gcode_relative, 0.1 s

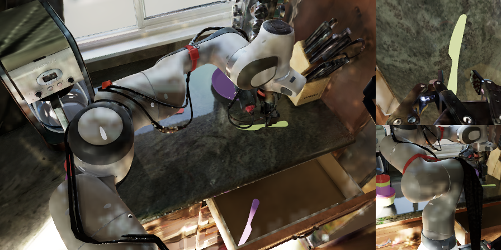R 463 -443 255, -5 -12 -99, 98 -21 -2, 48. Camera -6 -8 1007, 56 -20 -80, -33 -94 0

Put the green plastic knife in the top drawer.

G91 G1 X-0.1 Y-0.1 Z-4.8 A-0.2 B-0.1 C-0.1 S47.8
